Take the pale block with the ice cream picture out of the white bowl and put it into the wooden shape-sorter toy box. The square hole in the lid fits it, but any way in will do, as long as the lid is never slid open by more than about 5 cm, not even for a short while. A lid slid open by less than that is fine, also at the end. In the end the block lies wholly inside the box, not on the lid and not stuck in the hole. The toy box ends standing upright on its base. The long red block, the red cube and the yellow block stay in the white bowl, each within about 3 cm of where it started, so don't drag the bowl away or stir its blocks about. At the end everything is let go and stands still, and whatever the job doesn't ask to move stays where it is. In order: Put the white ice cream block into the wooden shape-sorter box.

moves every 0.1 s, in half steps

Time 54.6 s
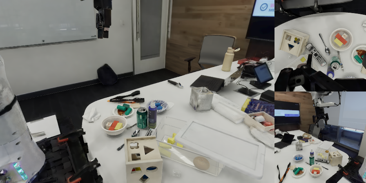C527 R465532428493598480457515589088e399451346

R499528504504510499500
R495558509506518499500
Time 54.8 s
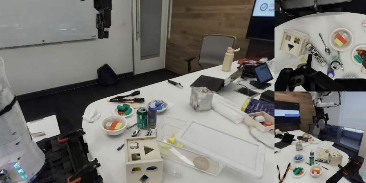C527 R465533429493598480459515590088e400451346

R492584514508524499500
R489600516508524499500
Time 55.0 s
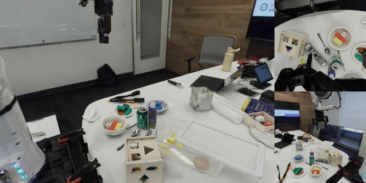C527 R465539429492598482464514592088e400451346

R487604518508524499500
R488578514506520499500
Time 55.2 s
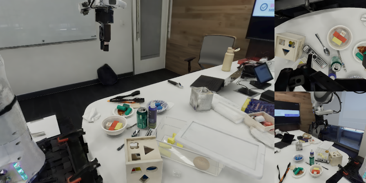C527 R465547431492598484468513594088e401451347

R486576515506520499500
R487578516508520499500
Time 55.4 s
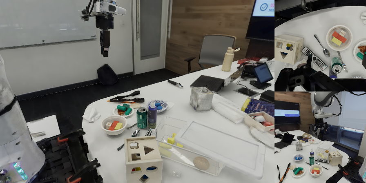C527 R464552431491599485472512595088e402451348

R487588518510522498500
R488572514508518499500
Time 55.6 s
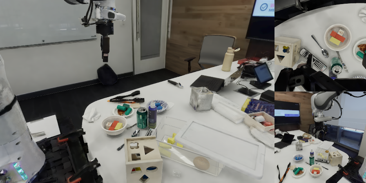C527 R464558433491599487477510597088e403451349

R488576514506518499460
R489580516508520499460
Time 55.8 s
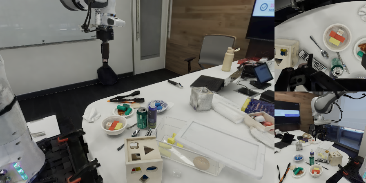C527 R463564433491599489480509598081e405452350

R487590518508522499460
R488574514506518499470
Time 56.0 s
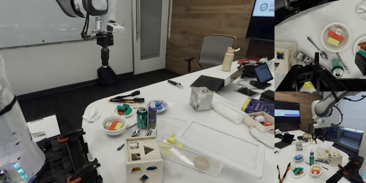C527 R463570435492599491485508598062e406452352

R488576514506518499479
R491578516508520499488
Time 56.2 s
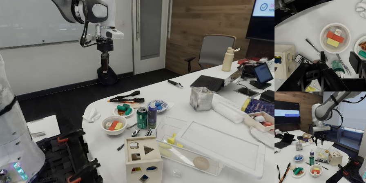C527 R462576435492599492488507599047e409452354

R491588518508522499500
R492572514506518499500
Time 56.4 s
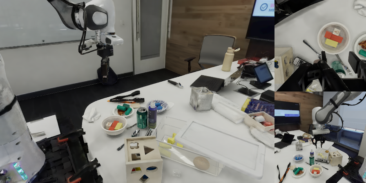C527 R462582437492599494493505600045e411453356

R492576514506518499500
R493580515506520499500
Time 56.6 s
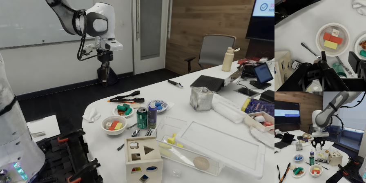C527 R461587438491600496497504600045e414453358

R493590515506522499500
R496574511504518497500
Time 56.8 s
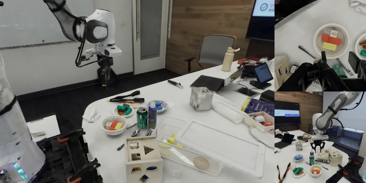C527 R460593439491600498502502600045e418454361

R496580511504516497500
R498582513506518497500
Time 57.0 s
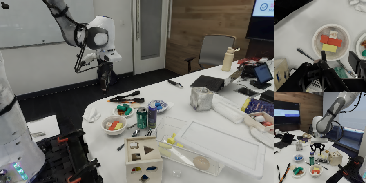C527 R460599440491600499506501600045e422456363

R496592513506520497500
R495576509504516497500
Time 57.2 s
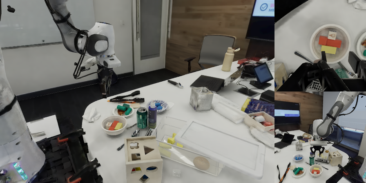C527 R460605440492600501511500599045e426458366

R497580509504516497500
R500584510503516495500
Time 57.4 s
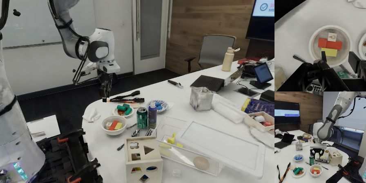C527 R459611441492600503515499599045e430460369

R498592513505518495500
R497576509504516497500
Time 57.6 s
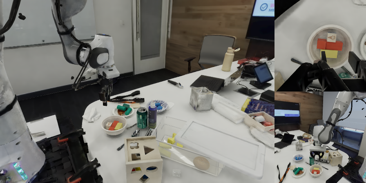C527 R459617442493600504519497598045e433463373

R495580509504514497500
R500584510504512497500
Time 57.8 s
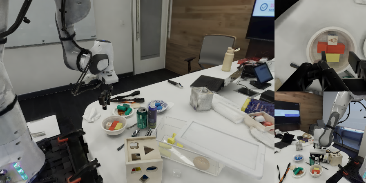C527 R458623442493600505522496597045e436466377

R502588514504512497500
R502576514502510498500
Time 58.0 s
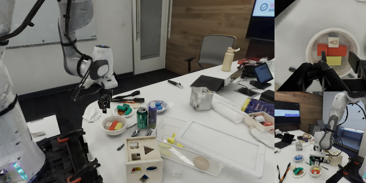C527 R458629442494600506525495597045e439469381

R504570513502506498500
R506562513
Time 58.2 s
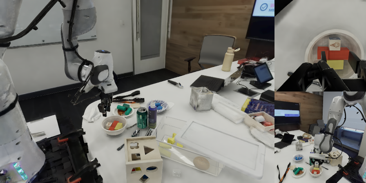C527 R458634442493600507526495596045e441473385

R508554513
R508546511
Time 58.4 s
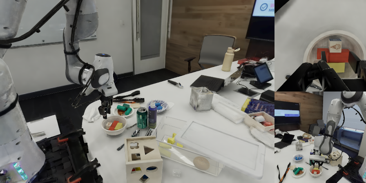C527 R458637443494600507526495596045e442476387

R508538509
R508532509
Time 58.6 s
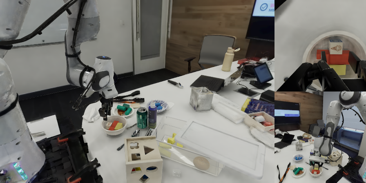C527 R458640443493600507526495596045e443478389

R505526507
R505524507
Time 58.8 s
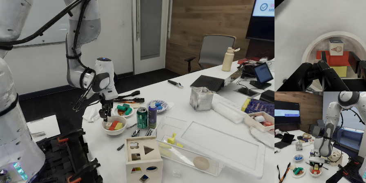C527 R458642443493600507526495596045e444479390

R505522505
R505522505
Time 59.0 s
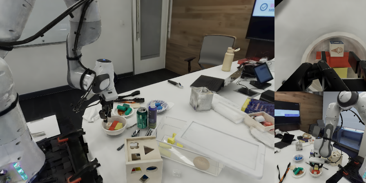C527 R458644443493600507526495596045e444480391

R505518505
R507512505
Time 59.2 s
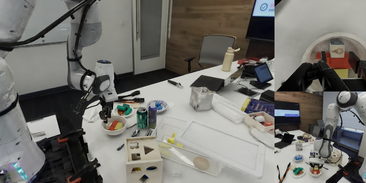C527 R458645443493600507526495596045e445481392

R507506505
R507502505
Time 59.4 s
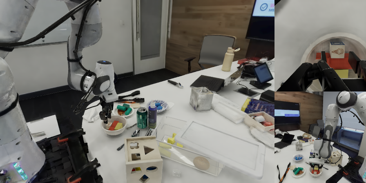C527 R458645444493600507526495596045e445482393

R507500503
R505500503
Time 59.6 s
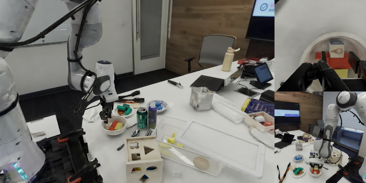C527 R458645444494600507526495596045e445482393

R502502502
hold
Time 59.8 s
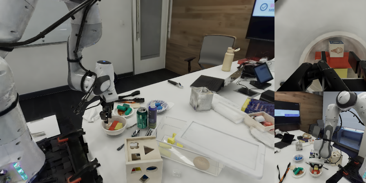C527 R458645444495600507526495596045e444482393

hold
hold
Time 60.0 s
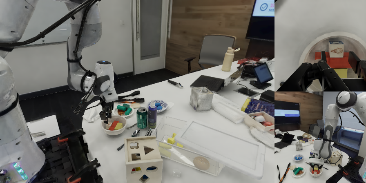C527 R458645444495600507527495596045e444482393

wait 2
R503504504
R503510506
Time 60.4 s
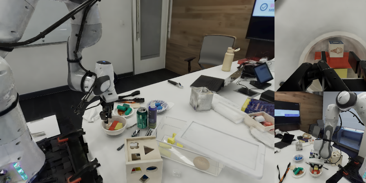C527 R458646444495600507527495596045e444482393

R503512506
R501516508
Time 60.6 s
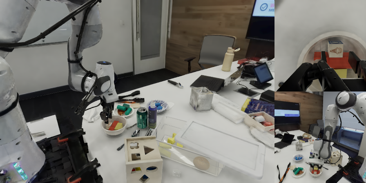C527 R459646445495600507527495596045e445483394

R501518508
R501514508
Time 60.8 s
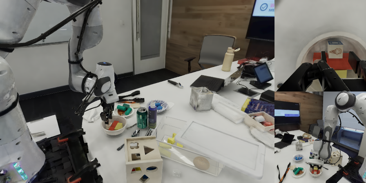C527 R459648445495600507527495596045e445484395

R501516508
R501516508
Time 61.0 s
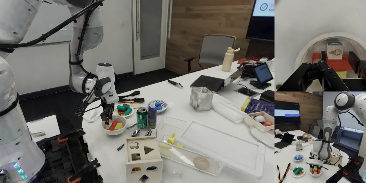C527 R459649445495600507526495596045e445485395

R501516508
R501516506
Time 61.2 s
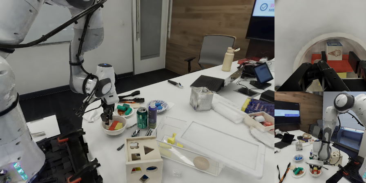C527 R459650446495600507526495596045e445486396

R499518506
R499516504
